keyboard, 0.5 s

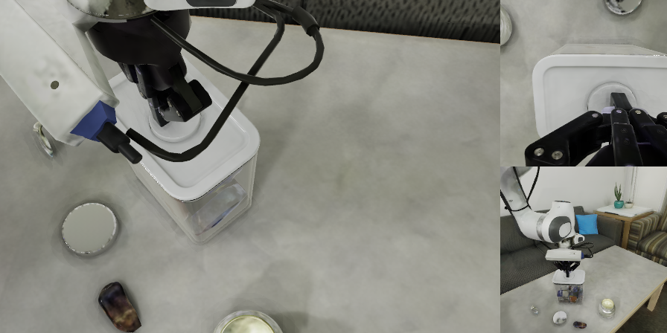R -84 403 264, -2 100 0, -65 -1 76, 2. Camera 579, -1 89 45, 100 1 0

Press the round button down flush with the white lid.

> a2 f7
